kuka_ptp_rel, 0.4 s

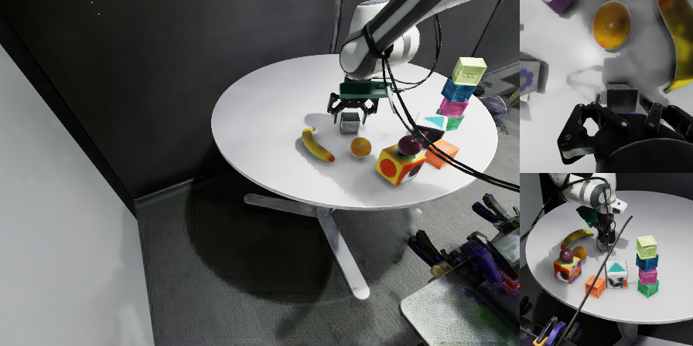R joints 3 47 -3 -94 3 142 33, 681 4 27, 0 0 -100, 56 83 0, 87. Camera 147 537 533, 66 -24 -71, -42 -90 -8

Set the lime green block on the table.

PTP_REL {A1 -0.34, A2 -8.59, A3 -0.73, A4 -2.78, A5 0.00, A6 -5.82, A7 -0.07}
GRIP(88.2)
